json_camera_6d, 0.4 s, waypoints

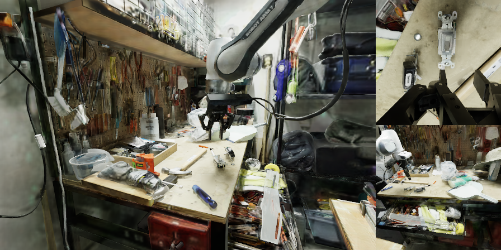R 106 45 704, 0 95 30, -99 5 -15, 42. Camera 291, -2 -98 -19
{"arm": {"position": [0.106, 0.045, 0.704], "rotation": [0.158, 0.299, -0.941, -0.987, 0.049, -0.150], "gripper": 0.042}}

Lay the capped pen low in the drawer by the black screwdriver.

{"arm": {"position": [0.114, 0.043, 0.804], "rotation": [0.039, 0.189, -0.981, -0.999, 0.026, -0.035], "gripper": 0.042}}
